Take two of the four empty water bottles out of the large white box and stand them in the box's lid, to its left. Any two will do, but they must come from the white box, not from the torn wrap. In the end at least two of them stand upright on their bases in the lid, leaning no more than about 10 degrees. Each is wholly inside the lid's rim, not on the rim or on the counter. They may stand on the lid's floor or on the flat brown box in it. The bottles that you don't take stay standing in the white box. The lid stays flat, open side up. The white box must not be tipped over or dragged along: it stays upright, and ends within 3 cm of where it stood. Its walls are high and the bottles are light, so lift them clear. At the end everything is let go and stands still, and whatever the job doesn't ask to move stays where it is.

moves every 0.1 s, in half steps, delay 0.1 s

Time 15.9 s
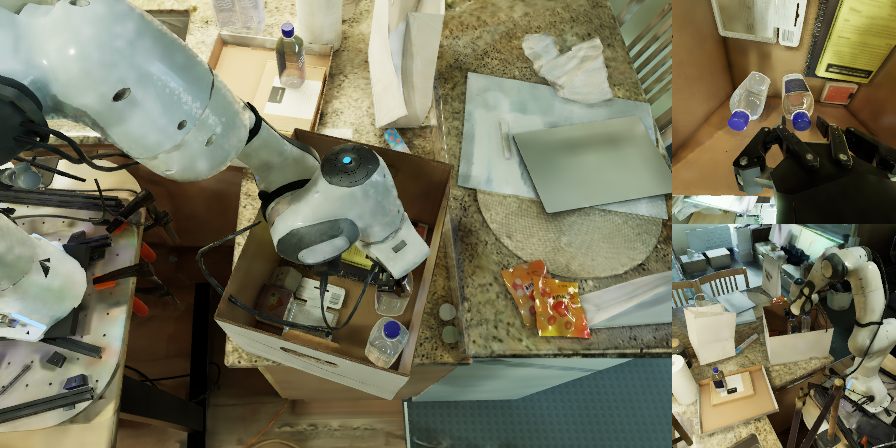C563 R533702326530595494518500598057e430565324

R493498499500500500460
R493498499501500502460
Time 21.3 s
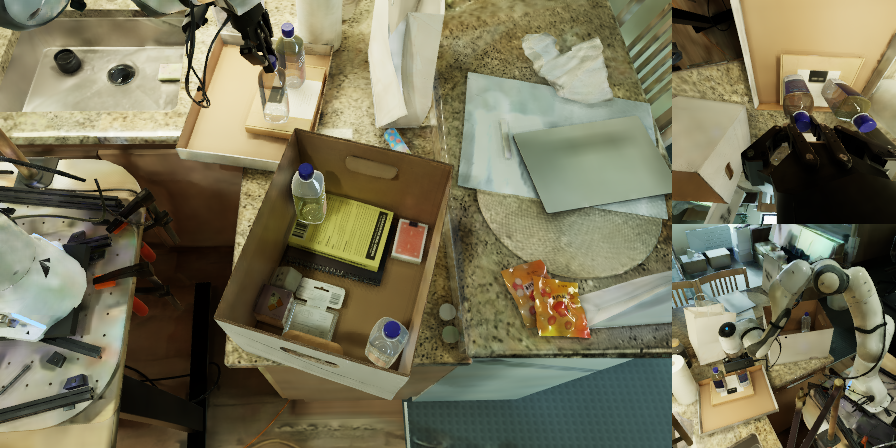C563 R468693446529595492517504599030e416564359

R515524528508502498490
R514522526507502496490
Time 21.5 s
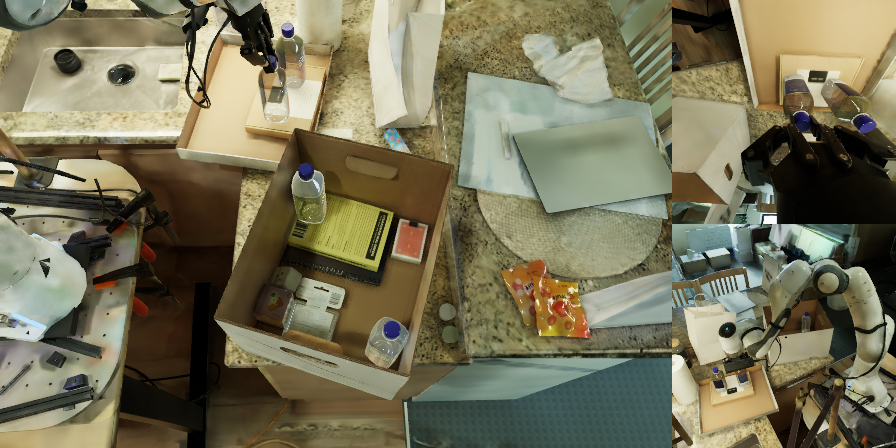C563 R468693446528596492517503599030e416564359

R514522526505502497490
R514520526505502497490
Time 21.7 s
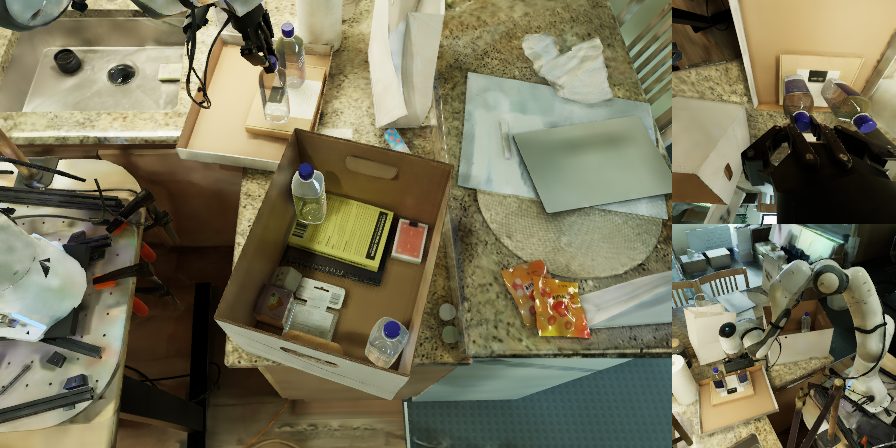C563 R468694446529595492516503599030e416564360

R512520527506502499490
R511520524506502499490
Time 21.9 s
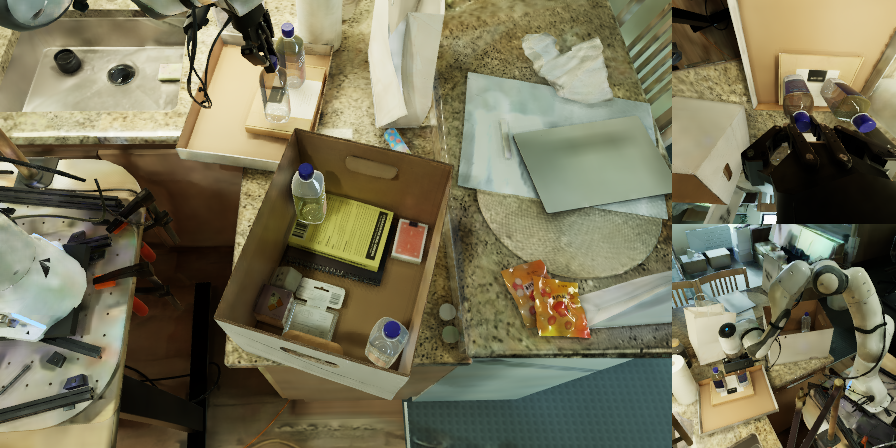C563 R469694447529595493517503599030e416565360

R509516516
R505508509
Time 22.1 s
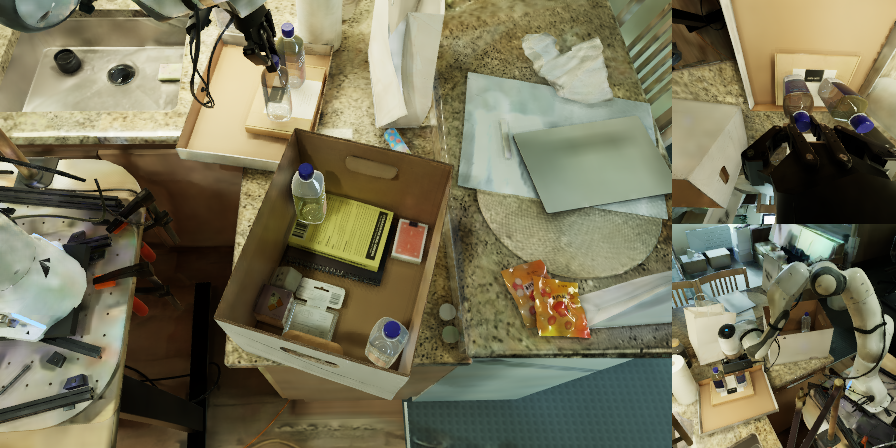C563 R469696448529595494517501599030e417566361

R502500504
R500496500
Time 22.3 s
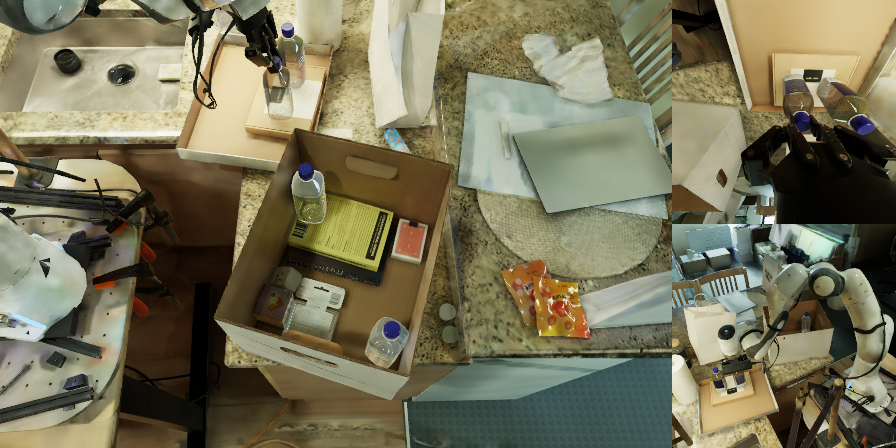C563 R470697449529595494518500598030e418567362

R499496498
R498496496
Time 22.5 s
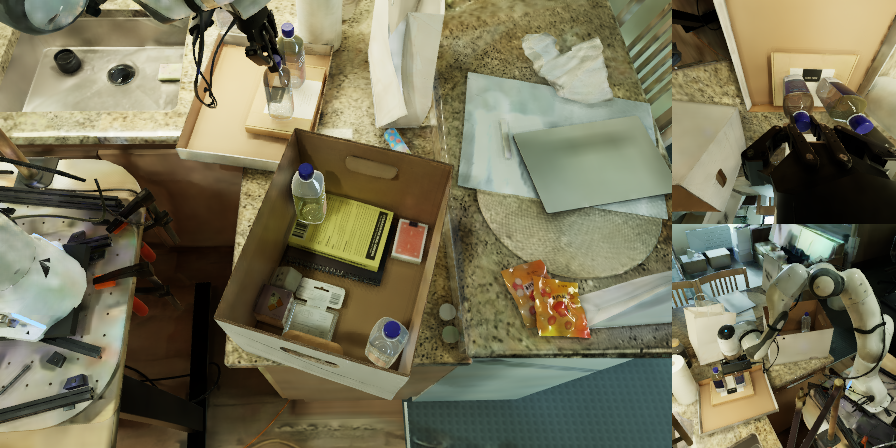C563 R470697450529595495518500598030e418567362

R498496496
R498496496
R498496496
R498496496
R498496496
R498496496
R498496496500500500528
R498496496500500500528
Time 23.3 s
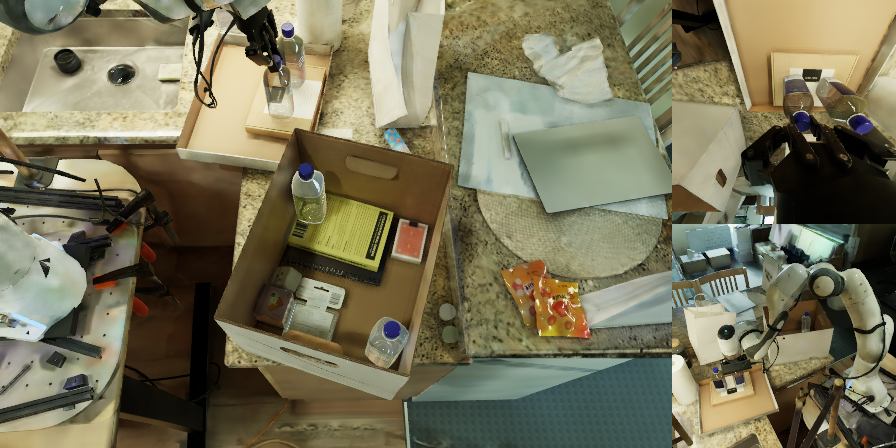C563 R470697450529595495518500598030e418567362

R498494496500500500528
R498494496500500500518
